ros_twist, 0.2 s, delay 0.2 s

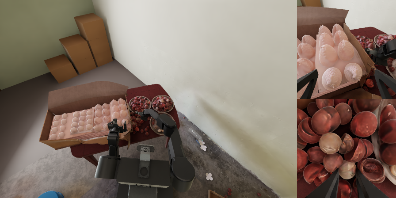R 568 78 22, 17 29 -94, 98 -17 13, 29. L 364 247 284, 93 2 -36, 3 -100 1, 99. Camera -110 -20 1204, 63 4 -78, 7 -100 1

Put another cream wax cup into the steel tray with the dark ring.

right_twist: {linear: {x: 0.014, y: -0.020, z: 0.106}, angular: {x: 0.04, y: -0.08, z: -0.01}}
right_gripper: {position: 0.024}
left_twist: {linear: {x: 0.000, y: 0.000, z: 0.000}, angular: {x: 0.00, y: 0.00, z: 0.00}}
left_gripper: {position: 0.099}
